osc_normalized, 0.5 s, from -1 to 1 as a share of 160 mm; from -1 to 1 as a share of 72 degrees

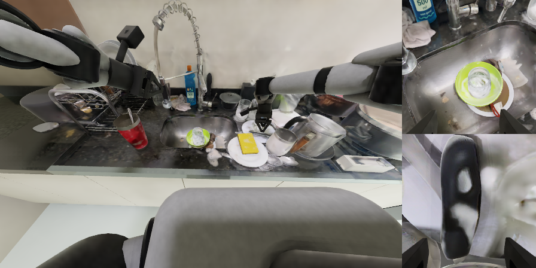R 493 -267 60, -25 -22 -94, 88 -47 -13, 54. L 414 202 306, 71 -41 -58, -50 -87 0, 44. Base. Camera 64 58 461, 69 0 -72, -1 -100 0

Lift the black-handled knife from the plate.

[-0.074, -0.054, -0.204, 0.003, 0.001, -0.036, -0.20, 0.000, 0.000, 0.000, 0.000, 0.000, 0.000, 0.00, 0.000, 0.000, 0.000]
